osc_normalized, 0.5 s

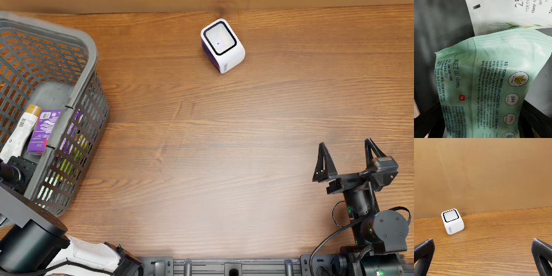R 242 -226 213, 99 12 3, 12 -98 -16, 101. L 204 509 56, 5 7 -100, 92 -40 2, 69. Camera 19 47 907, 34 2 -94, -1 -100 -3

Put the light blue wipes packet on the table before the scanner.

[0.000, 0.000, 0.000, 0.000, 0.000, 0.000, -0.99, 0.003, 0.001, 0.007, 0.001, 0.005, -0.003, -0.28]
